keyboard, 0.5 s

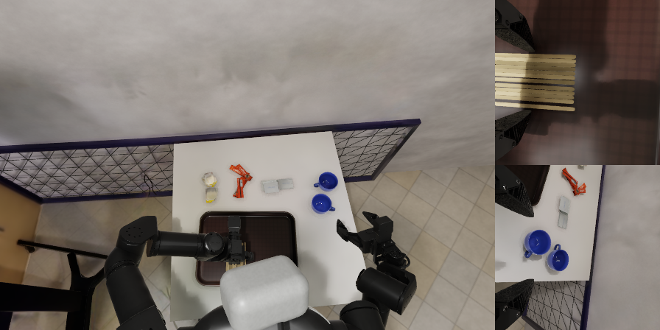R 358 1071 319, -22 59 78, 96 -1 28, 92. L -62 1316 201, 0 100 0, 100 0 1, 87. Camera 1316, -1 90 44, 100 1 0

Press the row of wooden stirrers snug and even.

L> r6 x23
